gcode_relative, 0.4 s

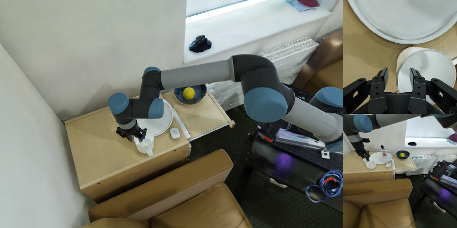R 679 488 123, -7 -3 -100, -91 -41 8, 38. Camera 306 805 1042, 27 -47 -84, -87 -49 0

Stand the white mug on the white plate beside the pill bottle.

G91 G1 X0.2 Y0.2 Z0.4 A0.1 B0.0 C-0.1 S0.0
